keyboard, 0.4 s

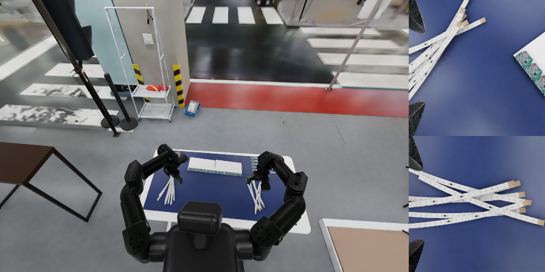R 357 1248 579, 0 100 0, -100 0 -4, 95. L -240 1233 615, -4 100 3, 72 5 -69, 95. Camera 1308, -1 76 65, 100 2 0

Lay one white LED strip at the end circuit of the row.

R> x1 L> a41 f6 w14 k1 q33 l2
